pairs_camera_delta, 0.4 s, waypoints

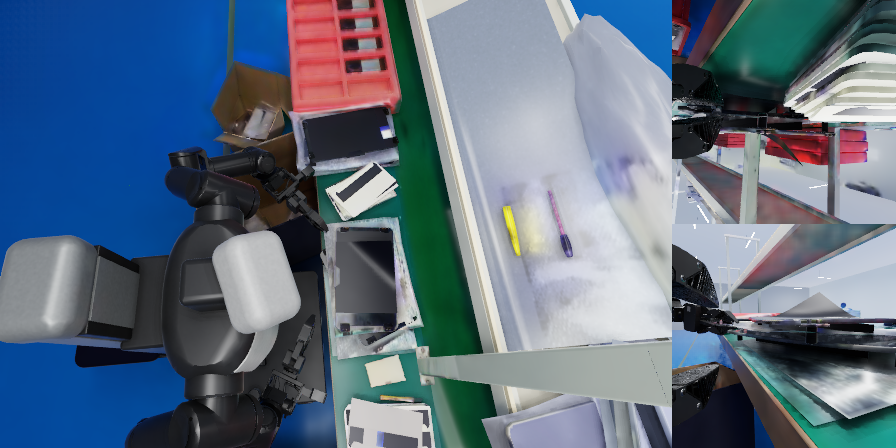R -71 298 1137, 39 -81 45, -5 47 88, 59. L -37 18 1249, 73 68 -11, 11 -27 -96, 9. Camera 1214, 0 -36 -93

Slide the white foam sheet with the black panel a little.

R: position x=+0 y=+0 z=+0 rotation rx=-0.1 ry=+0.0 rz=-0.1 grip=-1 | L: position x=-17 y=+24 z=-9 rotation rx=-0.2 ry=-1.8 rz=-5.3 grip=-9
